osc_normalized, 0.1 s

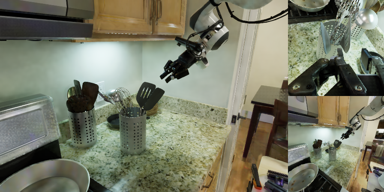R 558 -131 311, 38 72 -58, 92 -32 21, 37. Camera 119 559 493, 60 -74 -32, -77 -63 1

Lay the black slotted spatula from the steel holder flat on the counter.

[0.001, -0.001, 0.002, 0.006, 0.002, -0.002, 0.17]
